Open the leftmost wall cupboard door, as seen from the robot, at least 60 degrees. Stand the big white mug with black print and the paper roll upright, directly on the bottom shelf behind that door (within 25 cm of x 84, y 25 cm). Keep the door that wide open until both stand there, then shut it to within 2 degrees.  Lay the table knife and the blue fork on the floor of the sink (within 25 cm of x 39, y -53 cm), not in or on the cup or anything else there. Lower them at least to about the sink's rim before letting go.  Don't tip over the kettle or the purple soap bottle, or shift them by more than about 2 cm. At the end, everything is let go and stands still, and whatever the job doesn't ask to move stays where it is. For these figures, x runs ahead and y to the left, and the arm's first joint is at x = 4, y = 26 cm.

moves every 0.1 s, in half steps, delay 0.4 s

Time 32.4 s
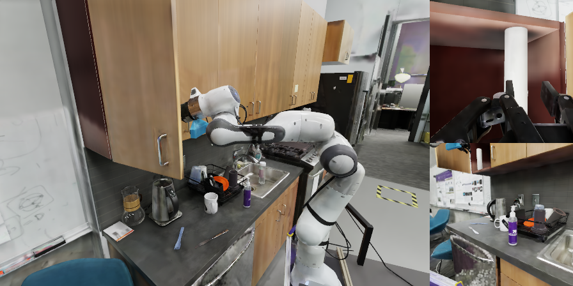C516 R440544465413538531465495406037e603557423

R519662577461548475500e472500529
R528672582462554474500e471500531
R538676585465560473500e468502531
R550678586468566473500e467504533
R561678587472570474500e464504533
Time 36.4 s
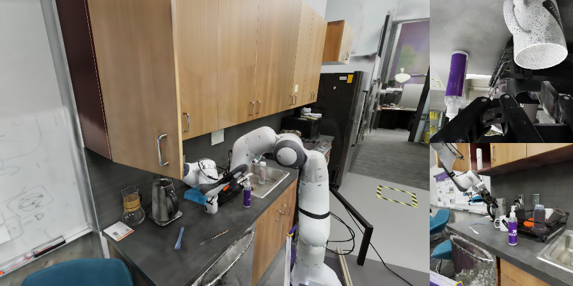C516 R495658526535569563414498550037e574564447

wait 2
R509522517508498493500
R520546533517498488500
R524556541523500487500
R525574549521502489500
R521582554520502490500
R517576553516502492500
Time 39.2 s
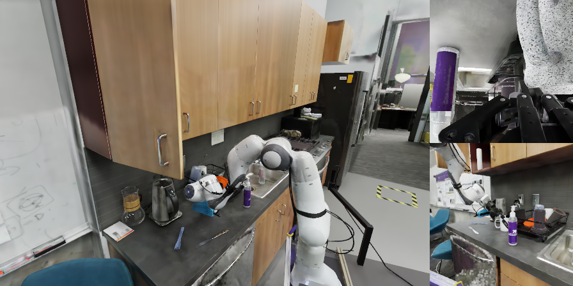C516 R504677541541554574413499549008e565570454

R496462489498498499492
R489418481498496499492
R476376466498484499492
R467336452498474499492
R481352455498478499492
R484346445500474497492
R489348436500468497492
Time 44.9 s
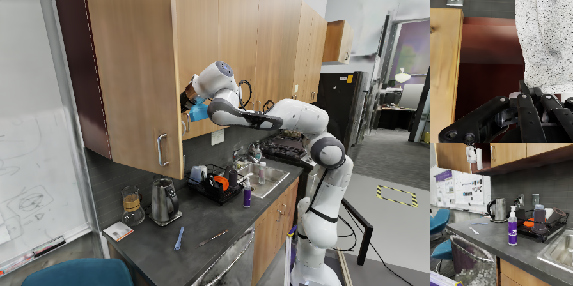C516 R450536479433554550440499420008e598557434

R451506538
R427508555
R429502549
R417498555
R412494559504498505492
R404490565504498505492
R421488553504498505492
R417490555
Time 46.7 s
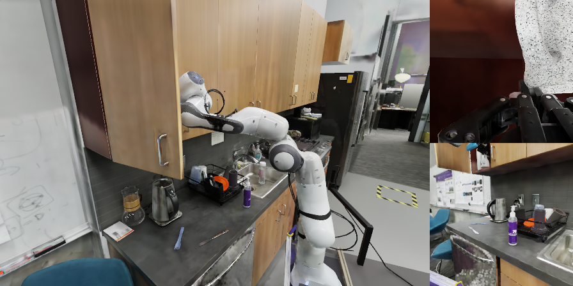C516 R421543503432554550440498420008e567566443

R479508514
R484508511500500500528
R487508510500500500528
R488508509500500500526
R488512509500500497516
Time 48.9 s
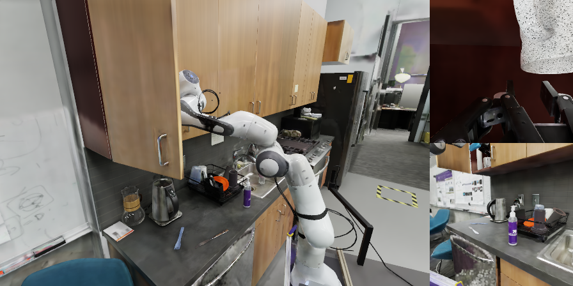C516 R418535504429549551441499419036e560571446

R599520437502504504500
R602518437501504506500
R600518438502504507500
R595518442502504507500
R576520457502504507500
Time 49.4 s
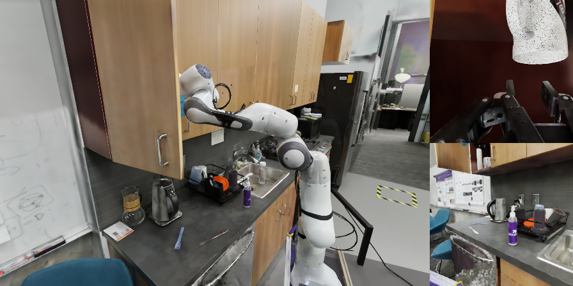C516 R431531494429548552441500419036e578561439

R565520464501504506500
R556520470501504506500
R551516473502502507500
R544514476502502507500
R540514480501502508500
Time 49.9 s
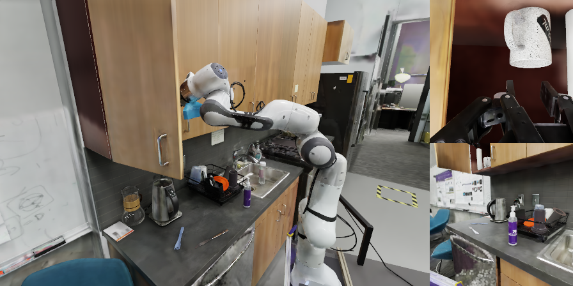C516 R444531484429546552441500419036e594557435

R536512482501504508500
R532512484500504507500
R529512485501504506500
R528512486501502506500
R527512488501504506500
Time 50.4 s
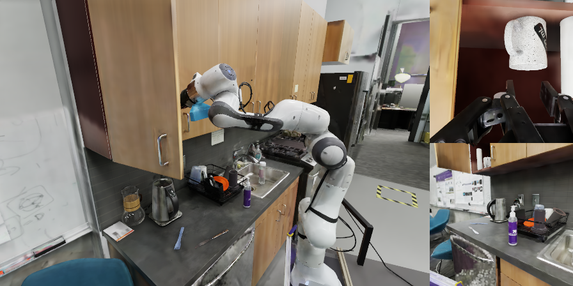C516 R450531480428546553441500419036e601556433

R523512493501504506500
R519512495501504506500
R517512498501504506500
R514512498501504506500
R513512500501504506500
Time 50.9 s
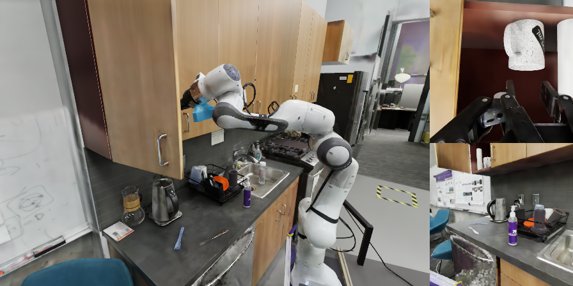C516 R452531478428545553441500419036e604556432

R511512499499502504500
R508510499
R504508501
R500504503
hold
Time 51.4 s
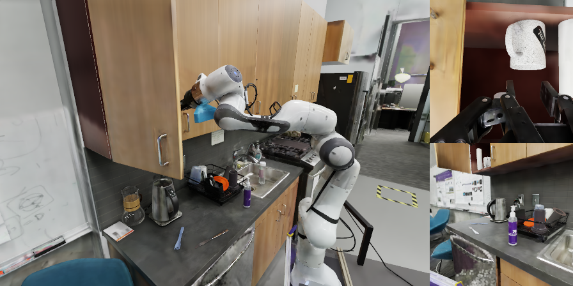C516 R454531477428544554440500420036e606556431

R496498502
R496498502
R497496500
R497496500
R497496500
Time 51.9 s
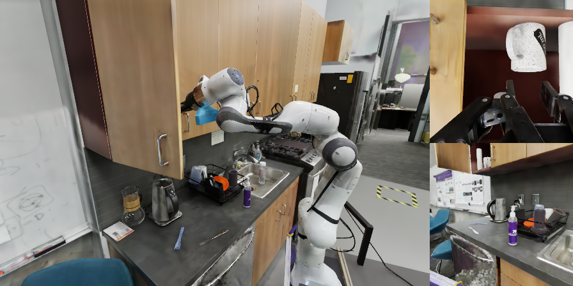C516 R455533477428544554440499420036e609556431

R497496500
R497496500
R497496500
R517496481504500505500
R539494459507502508500
R562498442507504510500
R563506445505502506500
R572510442505502506495
R578512441507504508495
R583514435508506509500
R570518448507504508500
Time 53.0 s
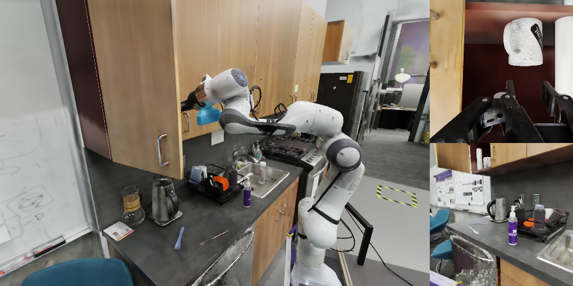C516 R458530473426539555440499420036e612557430

R573518448507506508500
R576518450507506508500
R581516444508506509500
R570516455508506506500
R573516455510508507495
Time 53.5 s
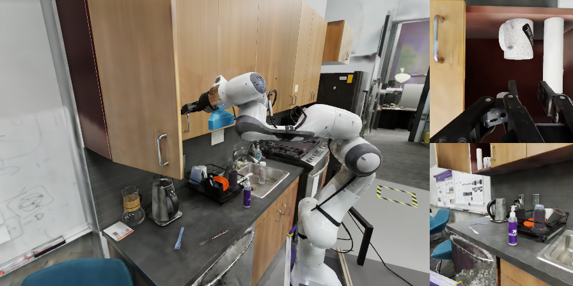C516 R470529460424532557439499420031e626560426

R575518454510510507495
R581518447510510507500
R570518461508510506500
R568516457508512506500
R566516450508514506500
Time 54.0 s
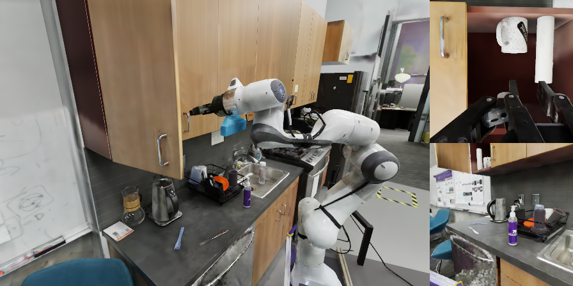C516 R480528449423525558440498420026e637564422

R565516439510514507500
R554516453508514506500
R540514448508516506491
R528512441508518506491
R518512428508520506494
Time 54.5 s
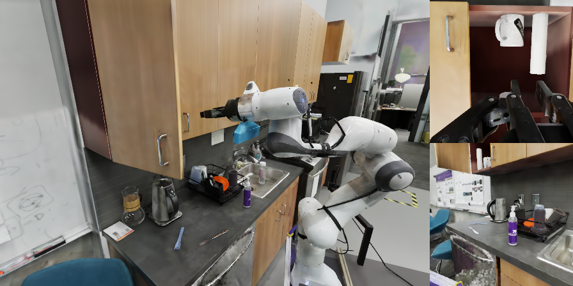C516 R491528437422519560438498421026e645569418

R513508444506518505500
R498502443505518504495
R487496442505518504495
R474496429503520502500
R471496442503518500500
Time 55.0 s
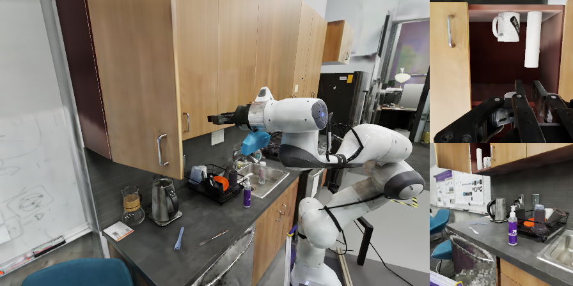C516 R496530423425513565435499424017e648572412

R462496438503518500494
R456496436500518500494
R452496425500518500500
R458498440500516500500
R446496446500516500496
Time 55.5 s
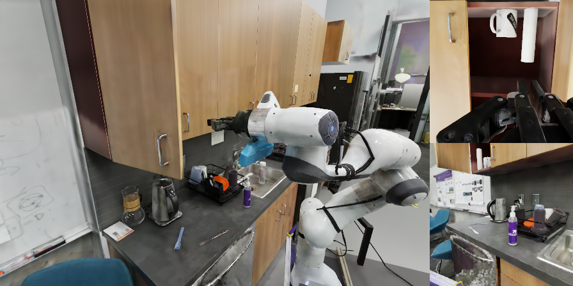C516 R495529411429510570430499429010e642571405

R435496450500520500500
R423496446500522500500
R434498462498518499500
R423496486496516499500
R416494508494518498500
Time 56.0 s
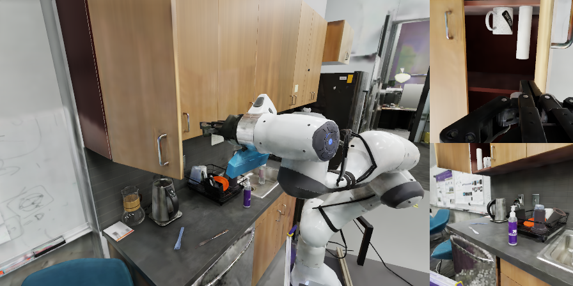C516 R489529399434508575425499434003e632569399

R404496517494520498499
R421498518494516498499
R424498527496516499499
R426496531496516499499
R419500536497518498499
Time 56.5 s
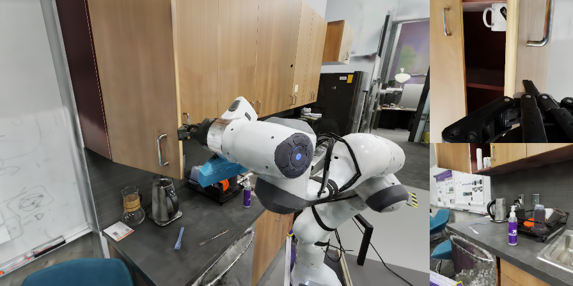C516 R475529392443506582418500443001e612568392

R436504531495516496499
R459508550496518495499
R486508565498518493499
R511510574499514492499
R528512582499510492499
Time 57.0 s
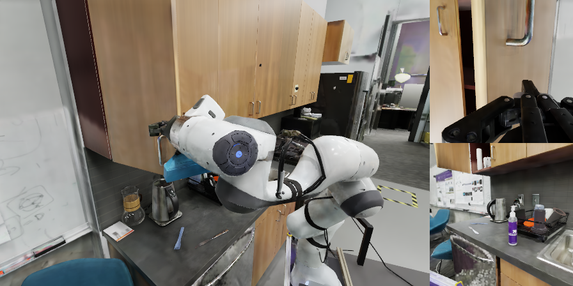C516 R461528397448505585414497448001e597569389

R533516578500504490499
R529524583499498489499
R525528592499494492499
R519532597498492493499
R512534600498492493499
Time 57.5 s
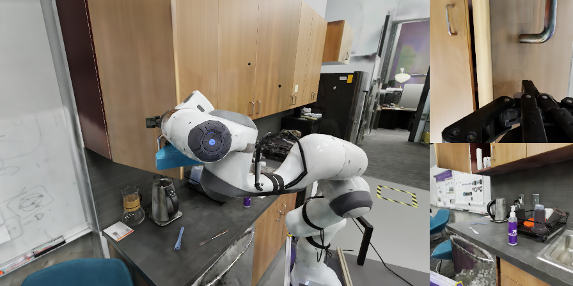C516 R461525409455505589411496455001e593569391

R509534600499492494499
R510532596501492496499
R509528597502492497499
R512524600502494497499
R516520598504496498499
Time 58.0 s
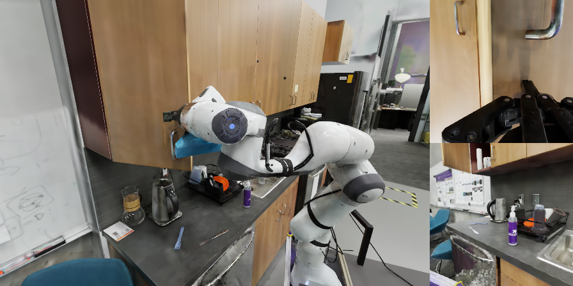C516 R467525427451508587413498451001e606563399

R513518598504496498499
R507518599505494496499
R504518596504494495499
R499518597504494495499
R494516596505494494499
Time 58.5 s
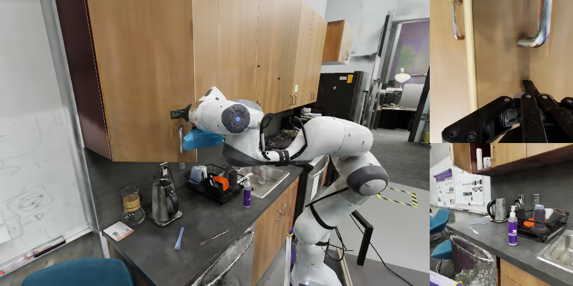C516 R466526445446508584416497446001e613561405

R489516593505494494499
R479516593503492492499
R469514592503492492499
R463514590503492492499
R455514592503492492499
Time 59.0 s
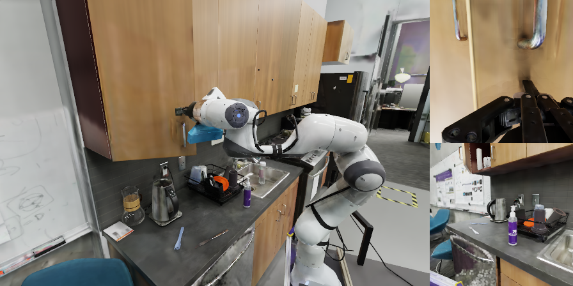C516 R465527463442507581418496442001e614560408

R448510591502492494499
R445504589504492495499
R436500587504490495499
R430498588504490495499
R440496568504492495499
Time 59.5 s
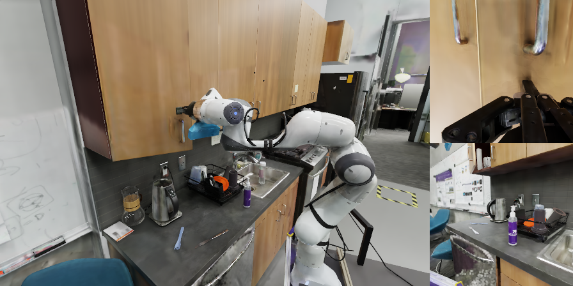C516 R460529479438508578421497438001e610559414

R444496560504494495499
R444494553502494497499
R449490547502492497499
R452490543502492497499
R457490540505494496499
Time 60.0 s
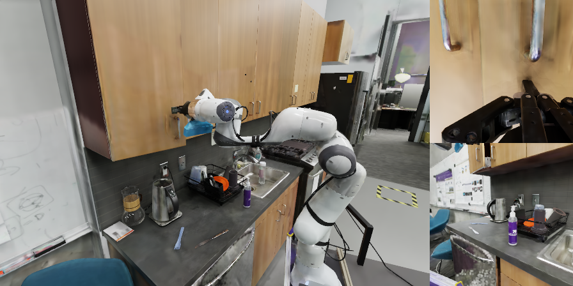C516 R451530492435508575424497435001e603557422

R462492534505496496499
R469492527504496498499
R477492520
R483492515
R487492513
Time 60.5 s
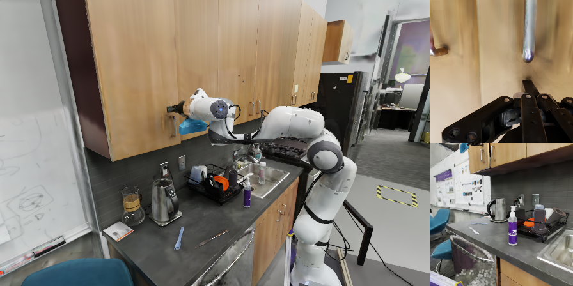C516 R445530498433508573426497433001e597557428

R489492511505498496499
R491494511505498496499
R491494511
R493494510
R493494510
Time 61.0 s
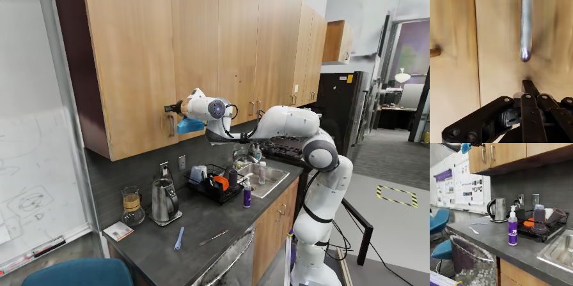C516 R443529500432508573427497432001e594557430

R493496510
R515502487
R541508463500500497499
R565512444
R570516445
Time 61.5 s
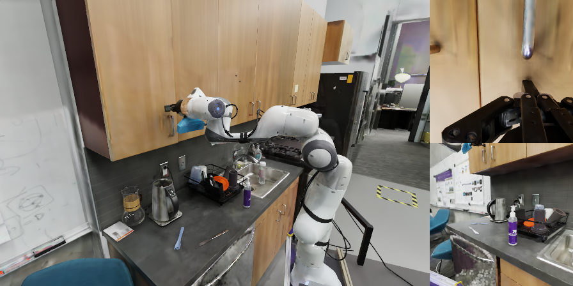C516 R442529501432508573427499431001e595557430

R582534442494504495534
R591552441490504493534
R595564442488504493531
R588560454489504494521
R586558460491504495540
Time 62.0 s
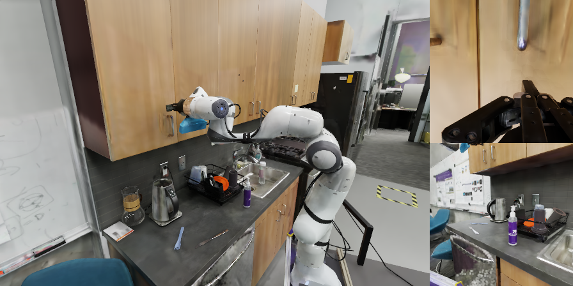C516 R445527495431507572428500430003e598557427

R580556468491504495537
R572552472491504495535
R567548476491504495526
R559542479491504495517
R555538484491504495507
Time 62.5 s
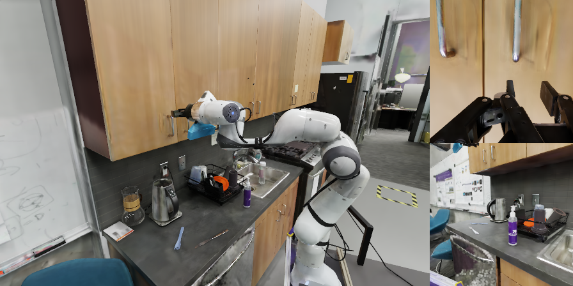C516 R455533486431510571428501430040e608557419

R551534486492504497500
R550534488492504497500
R549534489491504498500
R549532489491504498500
R544530491491504498500
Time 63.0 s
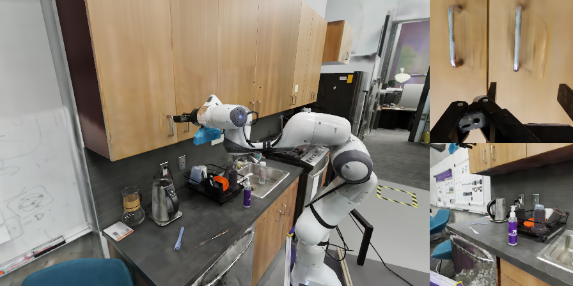C516 R460538482431513571429501430071e614559415

R539526495491504498500
R537524498492504497500
R533522500492504497500
R532522502494506498500
R532520502493506500500
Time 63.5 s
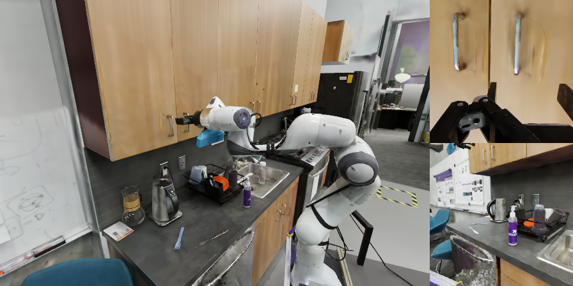C516 R463540480431514571429501430071e617560413

R528518499494504498500
R521512499
R514506498
R504502501
hold
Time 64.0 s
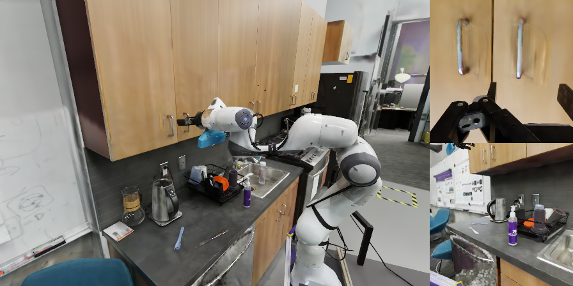C516 R465542480432516571428500431071e619560412

R496500502
R493498502
R494498501
R494498501
R494498501
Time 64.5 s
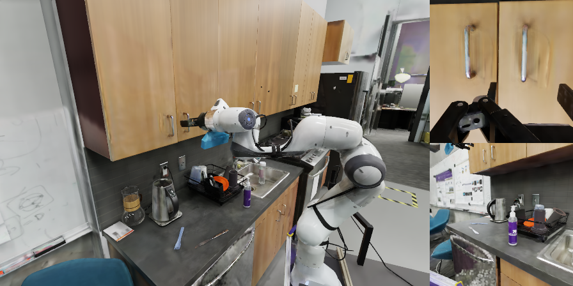C516 R468543480432517572427499431071e621561412

R494498501
R494498501
R494498501
R491510505494502501500e492498504
R487544517480506503500e485496506
R482596534460514507500e473492512
R478660549437524510500e459488517
R481722558416538511500e447486523
R492772557400552512500e438486525
R498702539427542510500e454490517
R514720528421554510500e450492522
R536748515411570510500e448494525
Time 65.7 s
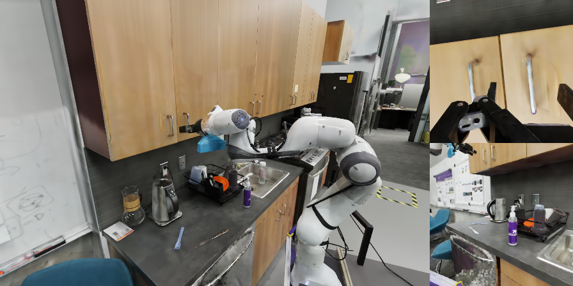C516 R465563486438536570422481441071e616559415

R560796498398588505500e440494532
R548718494428568502500e455496523
R560716478428576498500e452498529
R576716457424586494500e453500532
R594728436419598488500e450500535
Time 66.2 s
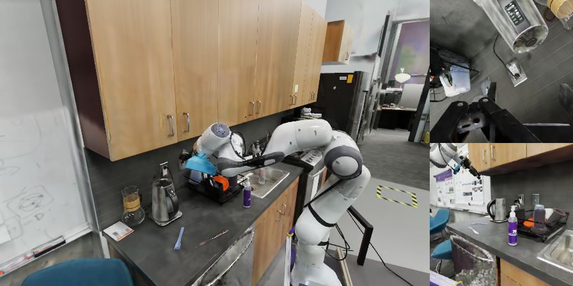C516 R468612492461574554410458492071e606557421

R598714424425598483500e451502538
R590680425437590480500e456504534
R574632433452574481500e466504527
R553582455469554484500e478502516
R533538477485536491500e491502505
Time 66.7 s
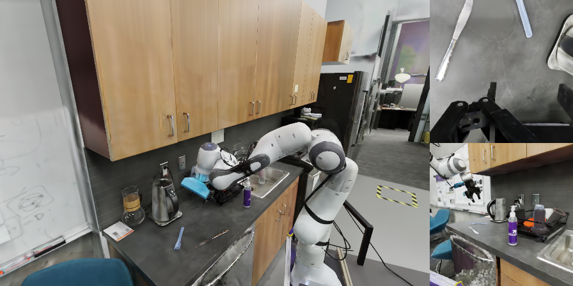C516 R482656482487597521420477555071e597557428

R519512492496524495500
R514500501501518498500
R513496503502514497500
R512496504502512497500
R512496504502512497500
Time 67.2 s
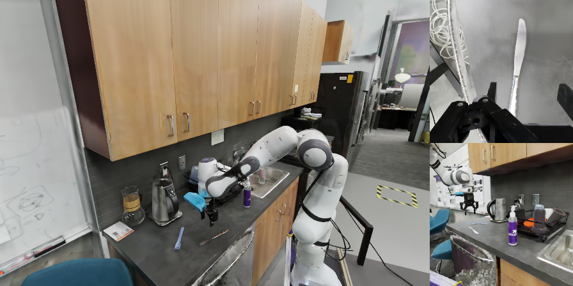C516 R490675473499600500437499578071e591557433

R511496506503510500500
R509494505503506500500
R509494505
R508494503
R506496502
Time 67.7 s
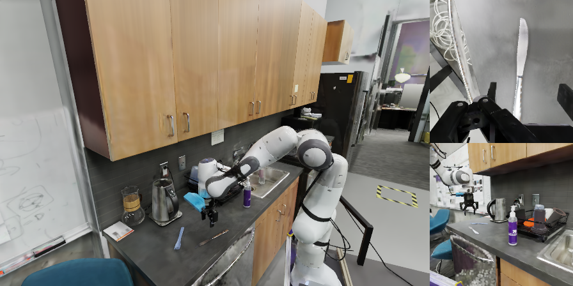C516 R491675472500600500441500581071e591557433

R504498501
hold
hold
hold
hold
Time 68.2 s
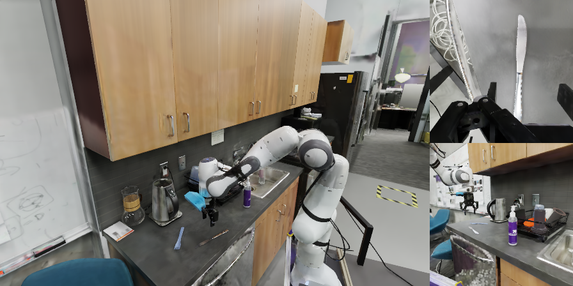C516 R492674473500600501442499582071e591557432

hold
R507528510
R517554521
R522574530
R520590536
R516598538
R515598537
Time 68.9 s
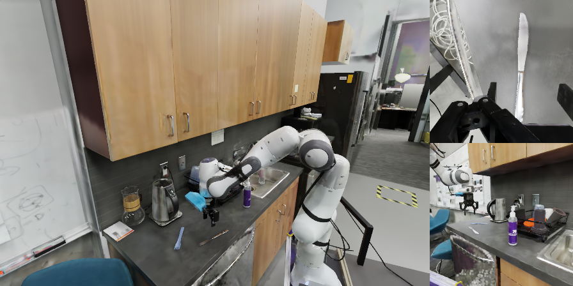C516 R493675473501600501443500582071e591557432

R505602529
R497604520
R491582511
R488566506
R485552506
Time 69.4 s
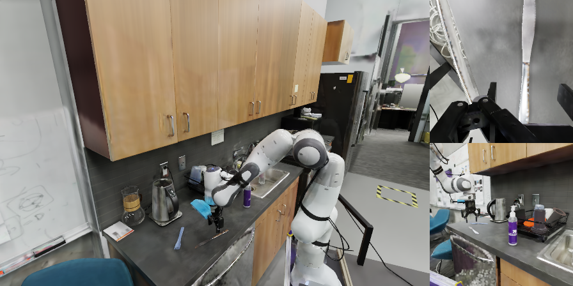C516 R500691479501600502443499582071e587558438

R485534506500500503460
R485524506500500503460
R485516506500500503460
R487512507502500504460
R487512507502500504460
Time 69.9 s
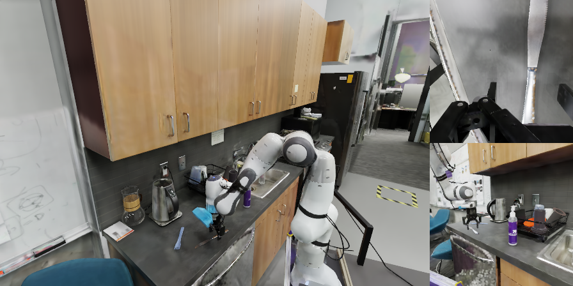C516 R500701479501600501442500581068e582560445

R487512507500500503464
R489512504502500501474
R492510501500500500485
R493510500500500500488
R495510496497500500488
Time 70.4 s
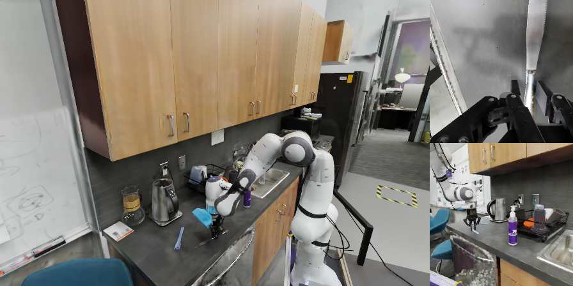C516 R500702480500600501442499582016e582561446

R495510496497500500488
R496510495
R498510496
R498510496
R498510496
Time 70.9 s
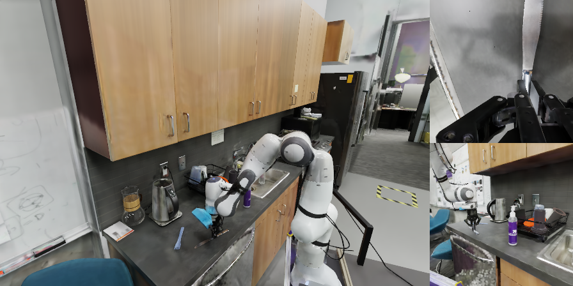C516 R499702481500600502442498582012e582561446

R499464494
R499420494
R503376492
R512338491
R515362487
R525356481
R530356478
R531342476
R531330476
R531324476497494500490
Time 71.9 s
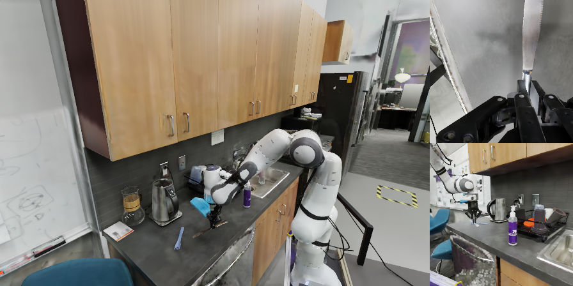C516 R497686482500600502444498583012e588558438

R531326473497494500490
R526372472496494502490
R521420473494494501490
R517460475493494502490
R514482475492494501490
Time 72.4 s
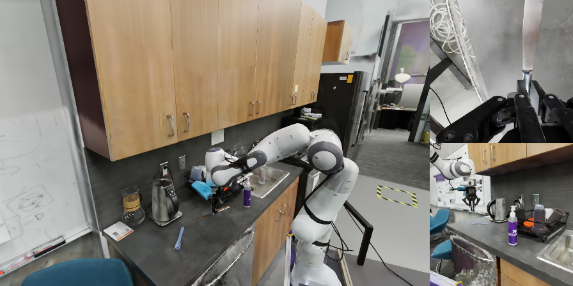C516 R501658482501600504445498583012e599557425

R511486476492492501490
R511486476493492500490
R510484480494494501490
R507484488
R505488494
